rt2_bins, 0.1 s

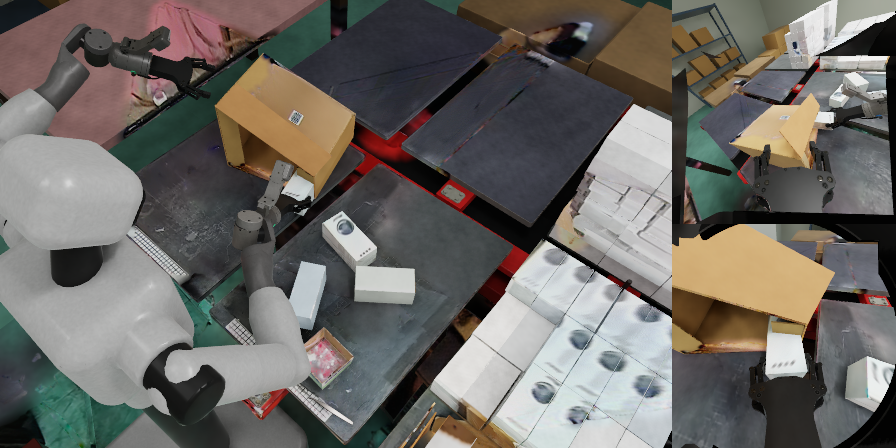R 545 111 53, 83 26 -49, 30 -96 0, 72. L 530 375 299, 64 -66 -40, -76 -60 -23, 72. Camera -46 -560 1176, 43 38 -82, 67 -75 0

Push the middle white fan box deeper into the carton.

0 123 126 128 128 128 128 0 128 128 128 128 128 128 0
